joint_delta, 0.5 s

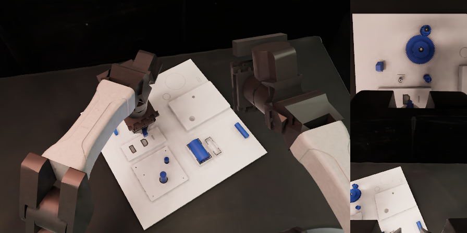R joints 4 69 67 -38 5 4, 331 -240 216, 77 -4 -64, -5 -100 1, 31. L joints -35 128 115 -65 -12 -50, 377 -10 70, 29 6 -96, 29 -96 3, 9. Camera -4 -3 809, 47 -12 -87, -25 -97 0

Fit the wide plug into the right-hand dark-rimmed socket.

R473529532476460463499 L502516485504503495491
